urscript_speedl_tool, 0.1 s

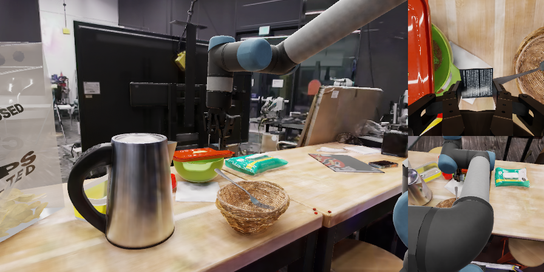R 45 153 748, -1 100 1, 55 1 -84, 43. Camera 324, 1 18 98, 100 -3 0

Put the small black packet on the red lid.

speedl(in_tool([0.044, -0.201, 0.008, 0.00, 0.00, 0.00]), a=5)
rq_move(245)
